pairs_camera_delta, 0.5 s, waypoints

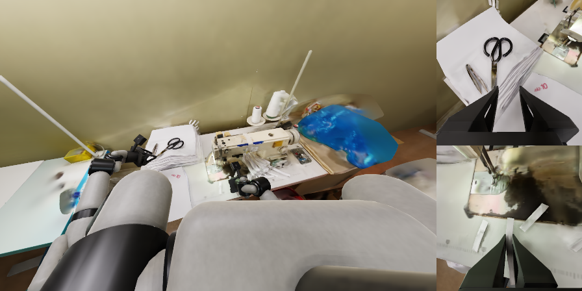R 77 208 682, -31 21 93, 93 -15 35, 11. L -361 55 668, 45 3 89, 79 45 -42, 39. Base. Camera 669, -2 -68 -74

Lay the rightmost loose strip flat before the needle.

R: position x=-3 y=+5 z=+5 rotation rx=+0.2 ry=-0.4 rz=+0.0 grip=-11 | L: position x=+0 y=+0 z=+0 grip=+1 | base forward=+0 left=+0 turn_left=+0.0
